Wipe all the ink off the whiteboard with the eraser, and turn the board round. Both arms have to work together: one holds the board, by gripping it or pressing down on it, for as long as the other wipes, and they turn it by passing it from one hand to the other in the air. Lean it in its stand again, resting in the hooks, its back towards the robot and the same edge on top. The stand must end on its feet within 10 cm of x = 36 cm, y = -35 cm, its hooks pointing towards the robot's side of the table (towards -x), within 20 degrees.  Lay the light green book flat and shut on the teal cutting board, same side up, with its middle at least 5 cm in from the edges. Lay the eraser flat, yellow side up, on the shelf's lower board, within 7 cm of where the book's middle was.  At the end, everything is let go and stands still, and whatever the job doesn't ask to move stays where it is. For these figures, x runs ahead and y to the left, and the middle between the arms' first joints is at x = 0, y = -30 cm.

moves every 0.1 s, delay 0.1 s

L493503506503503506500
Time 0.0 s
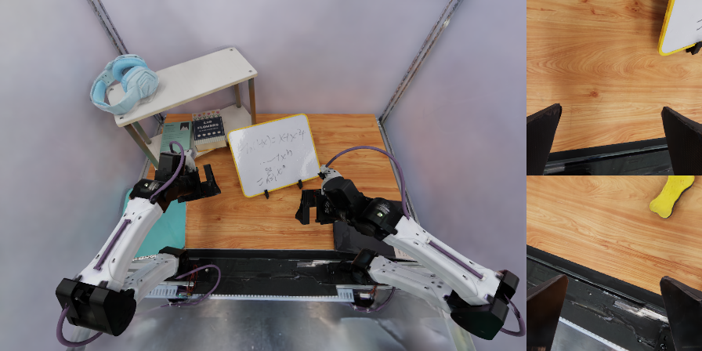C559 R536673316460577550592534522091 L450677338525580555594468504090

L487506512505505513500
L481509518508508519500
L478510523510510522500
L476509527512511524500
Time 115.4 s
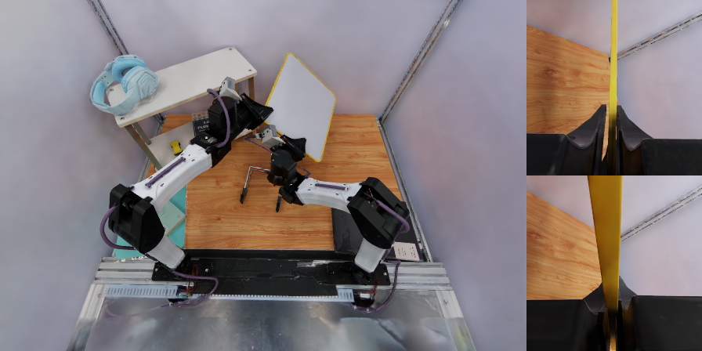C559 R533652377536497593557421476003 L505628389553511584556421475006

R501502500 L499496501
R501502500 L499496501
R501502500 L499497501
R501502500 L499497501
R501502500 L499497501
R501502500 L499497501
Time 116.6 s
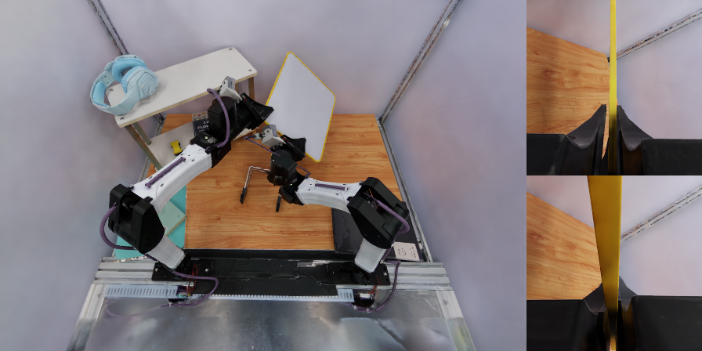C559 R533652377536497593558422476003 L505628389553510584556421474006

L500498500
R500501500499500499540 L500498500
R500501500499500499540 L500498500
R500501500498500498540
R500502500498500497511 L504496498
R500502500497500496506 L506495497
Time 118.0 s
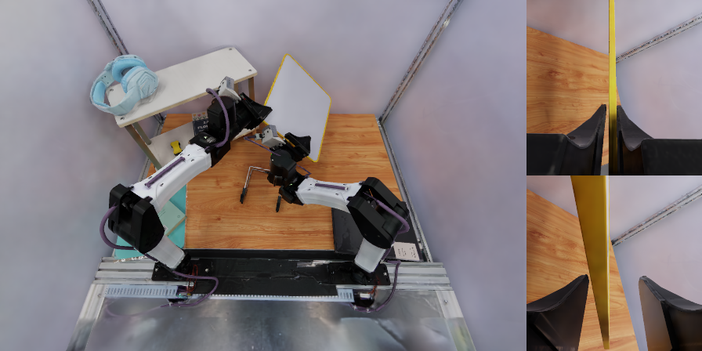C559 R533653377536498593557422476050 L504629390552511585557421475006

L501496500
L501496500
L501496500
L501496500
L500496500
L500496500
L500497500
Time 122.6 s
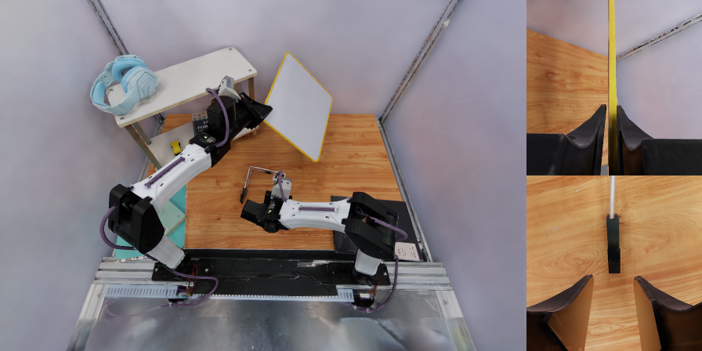C559 R512701333517567572597501476041 L504628390552510585556421474006

R504509492499500497500
R504509493499500496500
R505509493499500496500
R505508493499500496500
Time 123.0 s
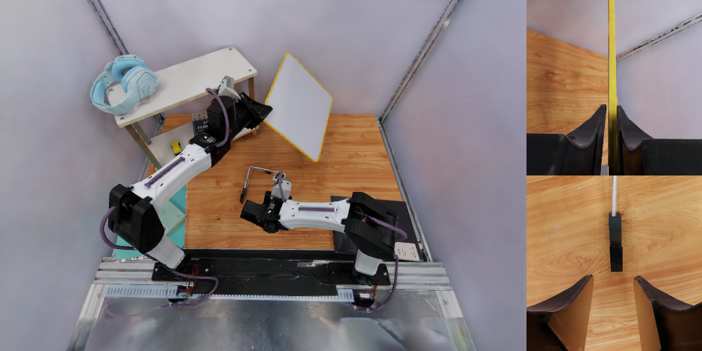C559 R511702332517568572597501476041 L504628390552510585556421474006

R506505496499500497500
R506503497
R506502499
R506502499
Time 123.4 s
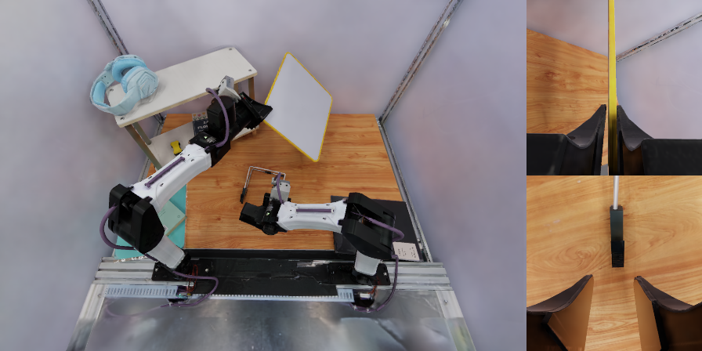C559 R511703331517568571597501476041 L504628390552510585556421474006

R505502499
R504501500
R502500500
hold
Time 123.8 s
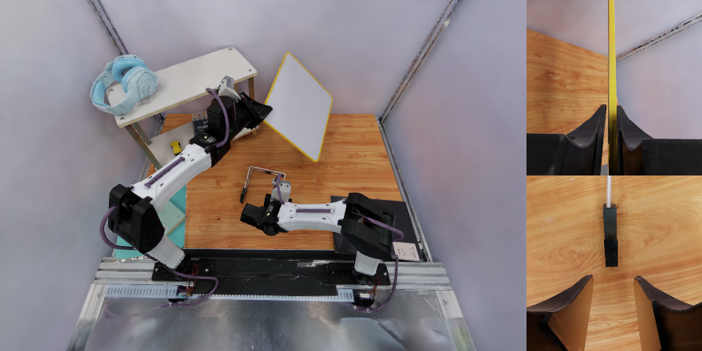C559 R512703331518568571597499476041 L504628390552510585556421474006

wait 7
R500505506
R500511511
R500517516501500500494
R498522520501500500494
R498518517500500500495
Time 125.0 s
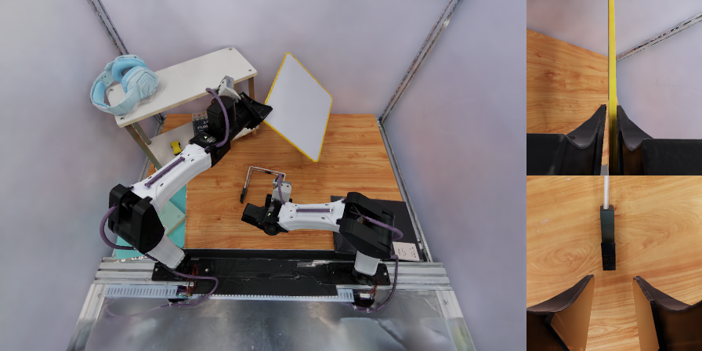C559 R513706332519568571597498476037 L504628390552510585556421474006

R496512512
R495505507
R495503504
R496503504500499501466
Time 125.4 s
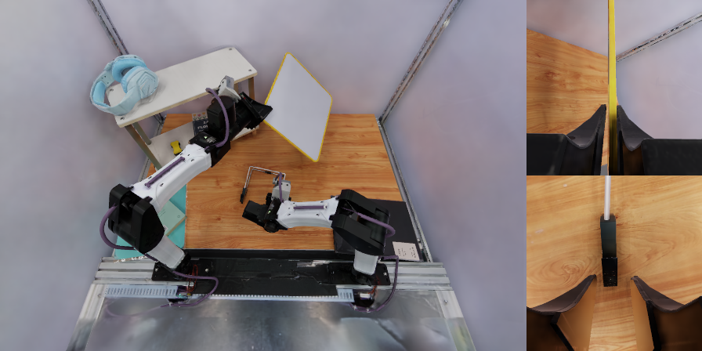C559 R513709335519568571597498476035 L504628390552510585556421474006

R497504503500499500466
R498503503500500500479
R499503502500500500489
R499503501500500500489
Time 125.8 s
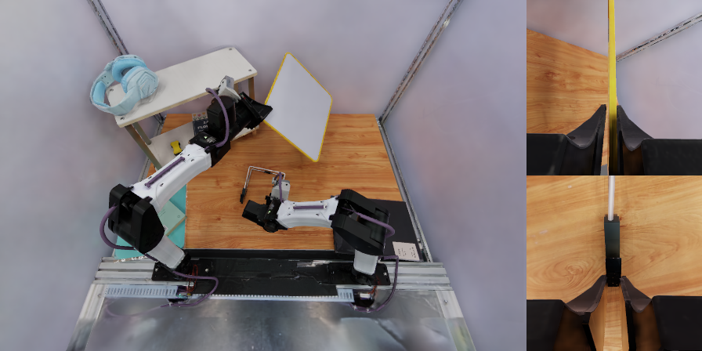C559 R512709336518567572597498477013 L504628390552510585556421474006

R499503501499500500489
R499502502499498501490
R498500502499495501490
R502498502499490501490
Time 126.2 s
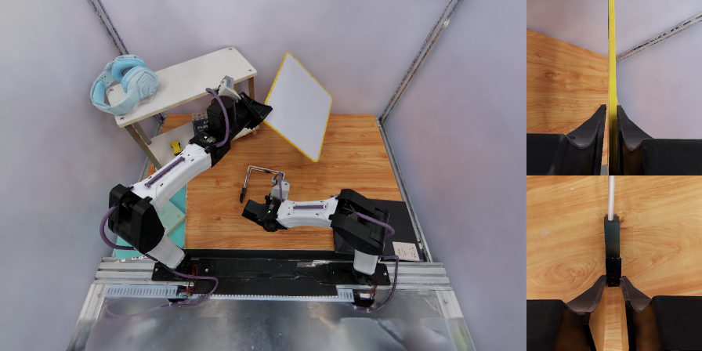C559 R512709337517567572598498478013 L504628390552510585556421474006

R506497500499486501490
R514495498499481501490
R520494498498477501490
R525493497498473500490
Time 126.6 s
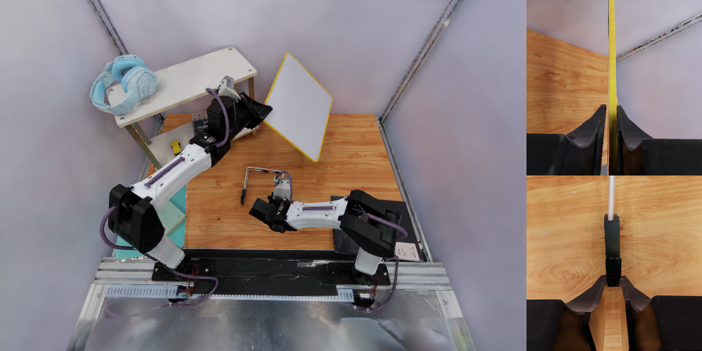C559 R515709337509566574599499489013 L504628390552510585556421474006

R526492496499470500490
R527493495499468499490
R526493494499466500490
R526494493499466500490
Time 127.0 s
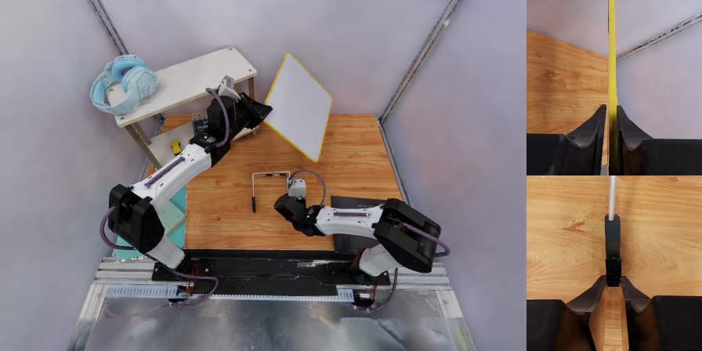C559 R528709337493568573599498511013 L504628390552510585556421474006

R525495492500466500490
R522496492500469501490 L501499497503504498495
R520497493501471502490 L501498493506509497495
R516497495501477502490 L499503491506512497495
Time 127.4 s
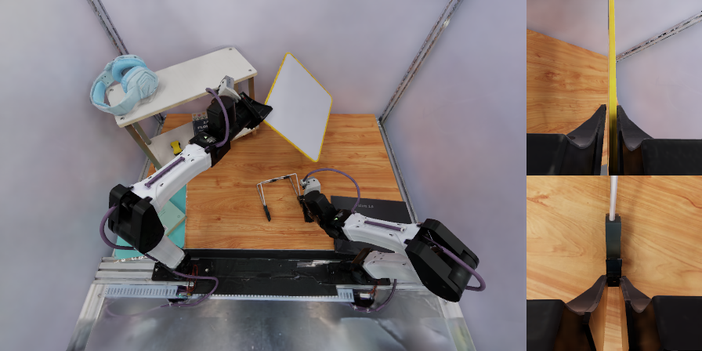C559 R541709336477570568594498533013 L504627390553509584555421474006

R513498496501481503490 L496510489506514497495
R508499497501487502490 L491520490504514499495
R507501498501492502490 L489525491503514500495
R502500496501495502490 L488528490502515501495
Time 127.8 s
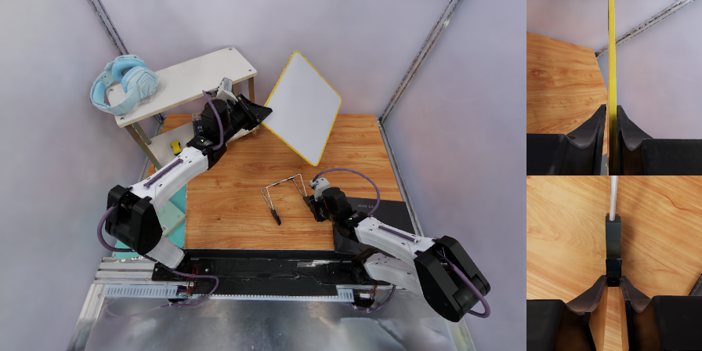C559 R548709336468569565589499545013 L503629387563503577548420463006

R499500496500496502490 L488528489501516501495
R498500495500497501490 L487527487500517502495
R497500495 L485527486498517502495
R498500495 L484526483497518501495
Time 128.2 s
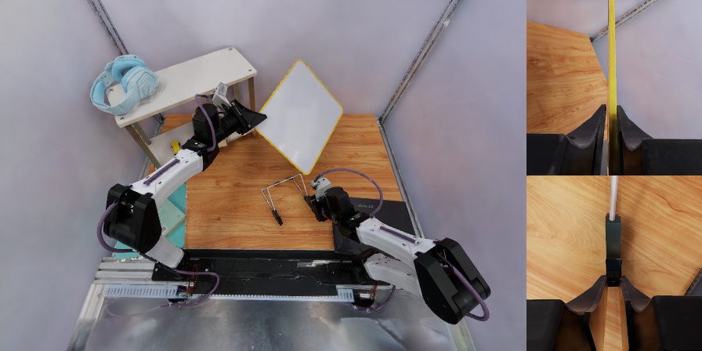C559 R549709337467569565589499546013 L499633386573502569543420457006

R498500495 L482527480496518501495
R498500495 L482527475495518500495
R497500496 L481525470495518500495
R497500497 L482525466495519500495
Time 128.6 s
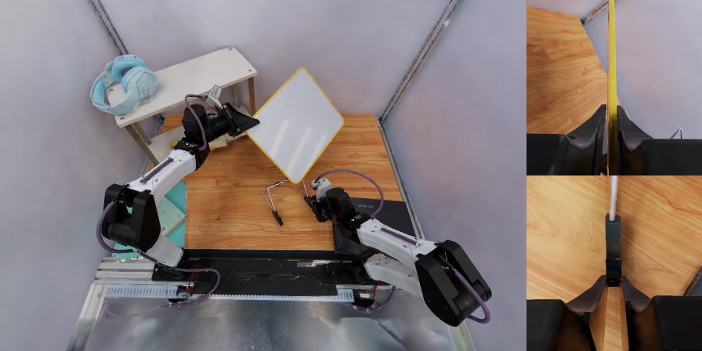C559 R549709336467568565589499546013 L493637382581502558536420453006

R497500498 L482526464495519500495
R498500499 L484533467493519501495
L485542469491519503495
L487551475489518506495
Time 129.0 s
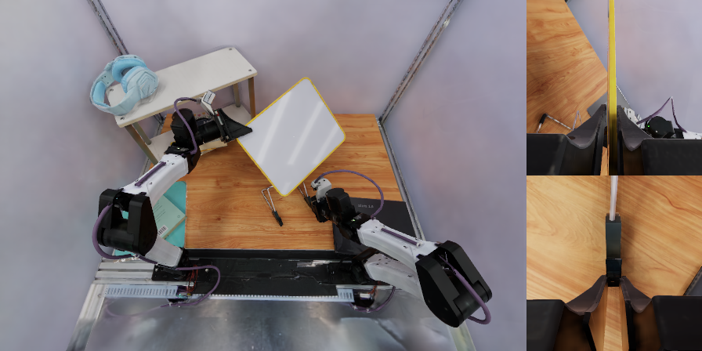C559 R549709336467568565589499546013 L488638374589501545527420447006

L489555479488517507495
L492554485488513507495
L493558489484511508495
L493559493482510508495
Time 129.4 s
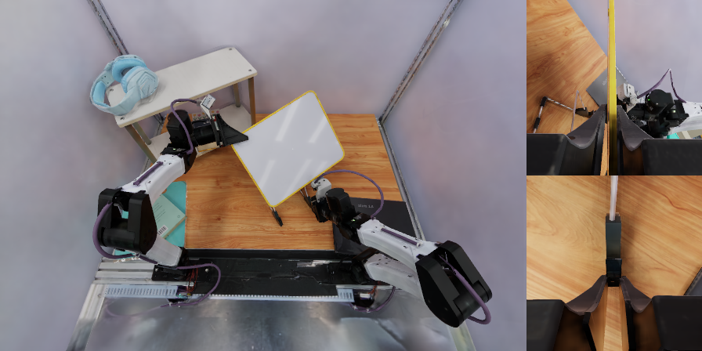C559 R549709336467568565589499546013 L486641370594503534524423441006

L493557495482508507495
L493549496483507506495
L494541495485506505495
L494536495486507504495
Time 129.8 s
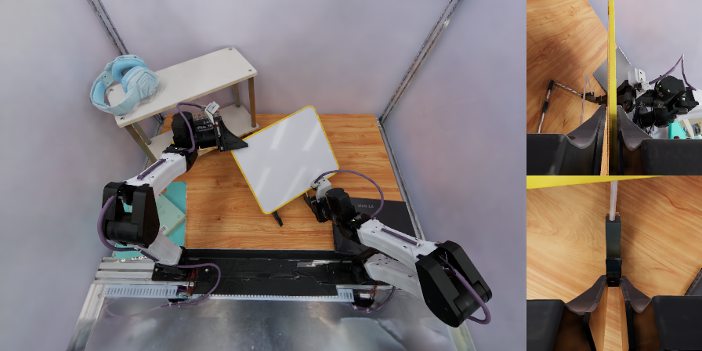C559 R549709336467568565589499547013 L485650370595509529525421444006

L495535494486507504495
L495535494485506503495
L495535494485506503495
L495533495485506503495
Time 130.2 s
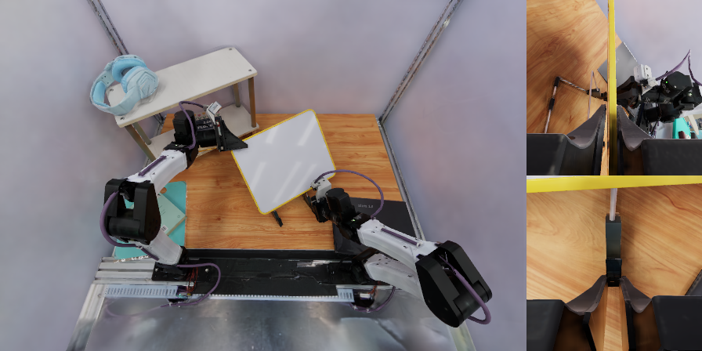C559 R549709336466568565588499547013 L485653371595512527526422443006

L495530495485505502495
L495529493485505501495
L495528491485505501495
L495527490485505501495
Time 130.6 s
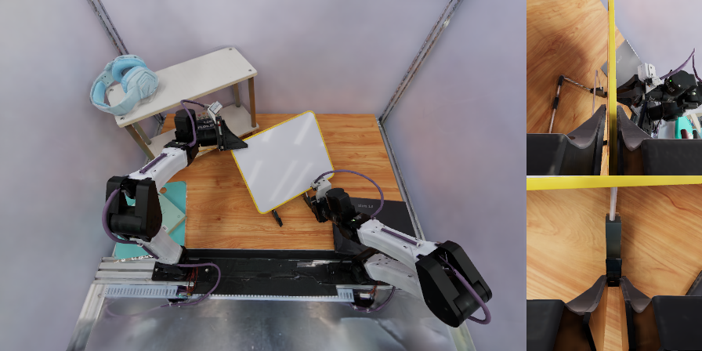C559 R549709336466568565588499547013 L485653373595514527527423442006

L495527490485505500495
L495526490485504500495
L496525490485504500495
L498519490488503500495
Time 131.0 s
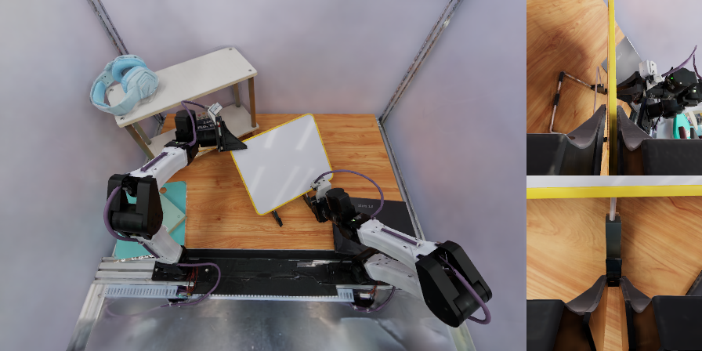C559 R549709336466568565588499547013 L484657373596515524526420446006

L500513489491503500495
L500508491493502500495
L500506493495501500495
L500505495496500500495
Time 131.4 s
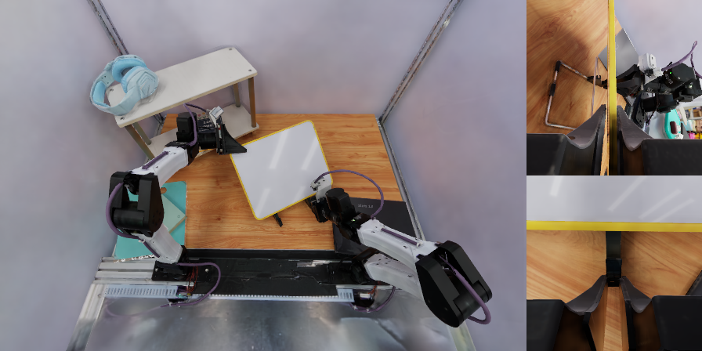C559 R549709336466568565588499547013 L484659371596516521525417450006

L500504497
L500503498
hold
hold
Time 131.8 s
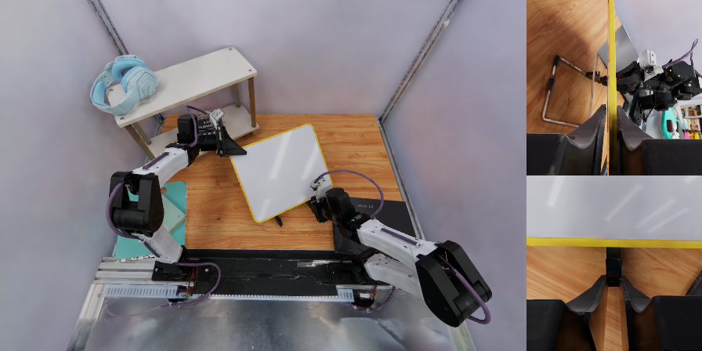C559 R549709336466568565588499547013 L484661370596517521525416452006

L500498501
L500497501
L500497501
L500498501
L500498501
L500498501
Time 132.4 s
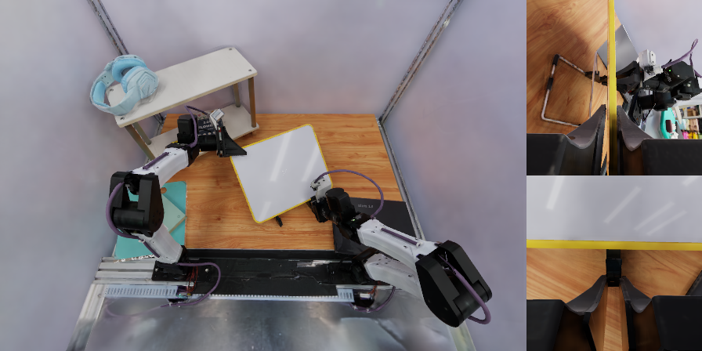C559 R549709336466568565588499547013 L484661370596517521525415453006

L500498501
L500498501
L500498501
L503502506502502502495
L505506511503503503495
L508510513503505504495
L509514514502505505495
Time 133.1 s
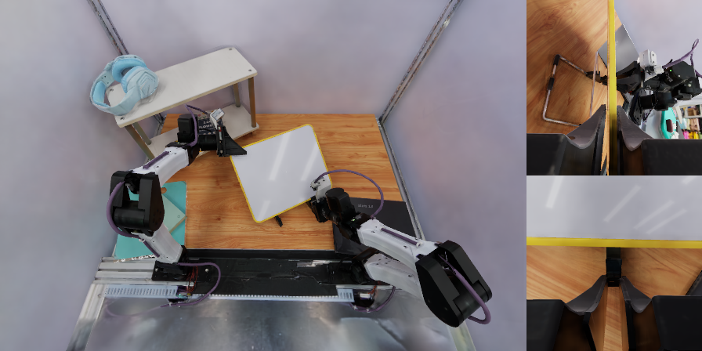C559 R549709336466568565588499547013 L484661372596518520526416452006

L510516504501505504495
L511516495500504503495
L510514491501503501495
L507515490
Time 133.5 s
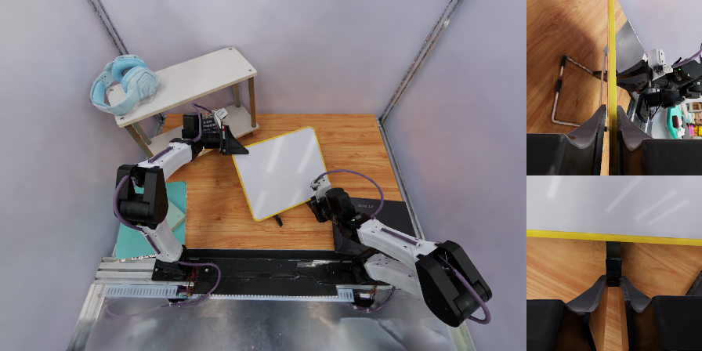C559 R549709336466568565588499547013 L486664373597520517526417450006

L504517489501500500495
L502513490501499499495
L502506493503499499495
L502505492503500499495
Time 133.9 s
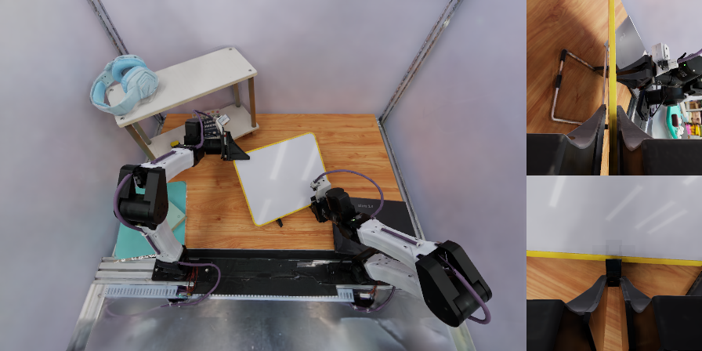C559 R549709336466569564588499547013 L486669370597519517525416452006

L501506492502500499495
L501507492
L501508491501500498495
L501508490
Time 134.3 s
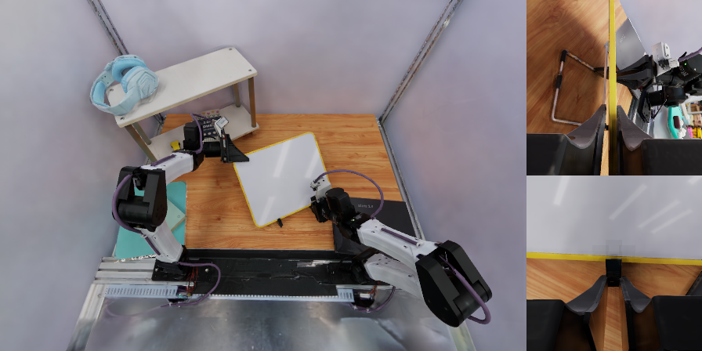C559 R549709336466569564588499547013 L486670369597517519524416451006

L501509489501500498495
L502506490
L503504492
L503503493
